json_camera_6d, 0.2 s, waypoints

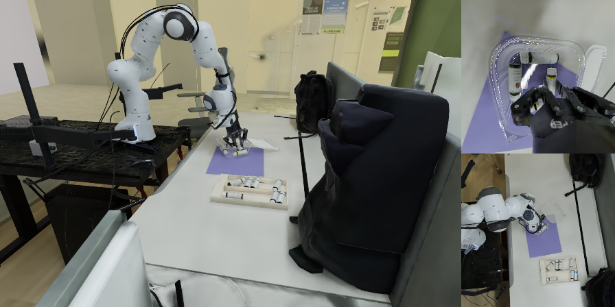R 48 -31 1413, 28 82 50, 88 -42 20, 22. Camera 570, 0 -91 -41
{"arm": {"position": [0.048, -0.031, 1.413], "rotation": [-0.377, -0.384, 0.843, 0.883, -0.425, 0.202], "gripper": 0.022}}

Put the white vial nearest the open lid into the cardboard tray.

{"arm": {"position": [0.047, -0.034, 1.412], "rotation": [-0.373, -0.384, 0.845, 0.884, -0.422, 0.198], "gripper": 0.000}}
